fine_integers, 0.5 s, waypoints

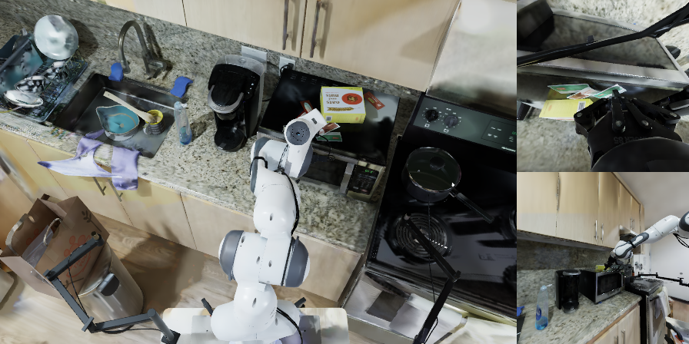R 658 -170 308, 62 -13 -78, 20 98 -1, 0. Camera -326 -6 1617, 53 0 -85, -1 -100 0
65794,-17027,30846,2370,24493,-1006,0

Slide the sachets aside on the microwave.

65565,-14874,27594,2720,25058,-769,0
